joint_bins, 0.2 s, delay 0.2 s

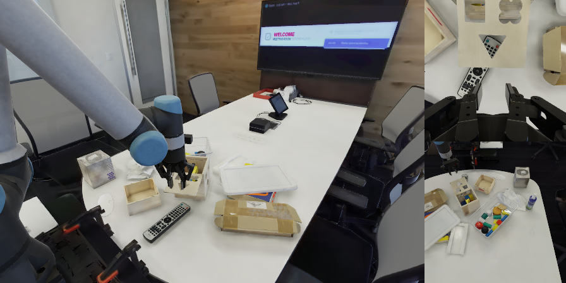R joints -202 -75 133 -148 -90 -52, 436 -33 196, 0 0 -100, 49 -87 0, 34. Camera 65 -487 651, 70 55 -46, 62 -79 -1

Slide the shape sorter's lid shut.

128 140 130 114 128 128 102
